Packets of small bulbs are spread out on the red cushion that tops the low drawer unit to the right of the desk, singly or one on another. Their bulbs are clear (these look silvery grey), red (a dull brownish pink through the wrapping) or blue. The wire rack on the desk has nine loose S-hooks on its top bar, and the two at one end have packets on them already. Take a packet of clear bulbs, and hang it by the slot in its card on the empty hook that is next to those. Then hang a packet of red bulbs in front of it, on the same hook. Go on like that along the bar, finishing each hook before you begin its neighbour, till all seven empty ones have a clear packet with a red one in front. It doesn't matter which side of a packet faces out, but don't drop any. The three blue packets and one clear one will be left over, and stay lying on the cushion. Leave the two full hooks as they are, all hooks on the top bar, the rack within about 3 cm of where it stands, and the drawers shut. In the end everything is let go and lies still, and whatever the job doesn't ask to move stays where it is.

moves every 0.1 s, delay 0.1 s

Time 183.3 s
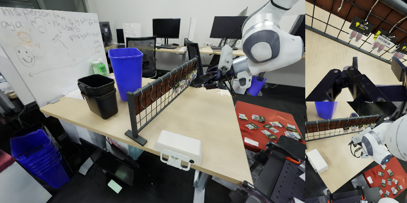C533 R563566402441557557538457582058e619441300

R520485494509497491500
R519487493509497491500
R517488494507497492500
R514490495506497493500
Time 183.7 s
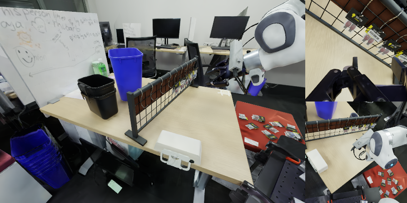C533 R571560400446557562527442577058e638439300

R505495497503498496500
R501499498
R498501498
hold
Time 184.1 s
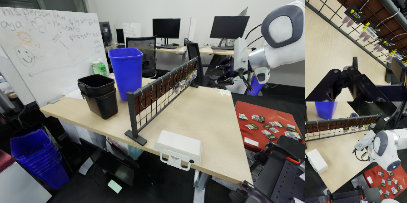C533 R574558399447557563522438575058e644439299

hold
hold
R502501501500500499500e498500500
R506501506503498496500e495500500
